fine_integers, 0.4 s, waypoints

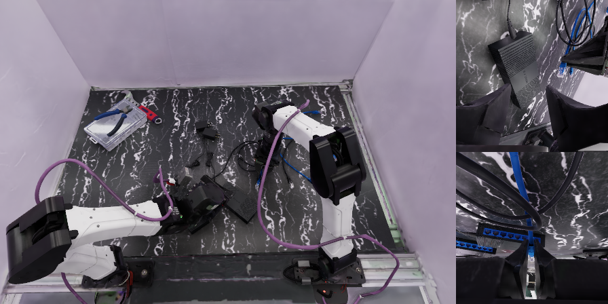R 285 -126 54, -21 12 -97, -34 -94 -4, 7. L 201 -4 76, 67 -33 -66, 41 -58 71, 48. Camera -117 -14 843, 53 -1 -84, -2 -100 0
28547,-12593,5394,-29960,5253,3442,713,20120,-430,7568,22338,9066,7227,4842

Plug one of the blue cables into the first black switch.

28594,-11798,6689,-28730,8924,4716,0,22367,-4439,9243,19116,8263,6032,4780
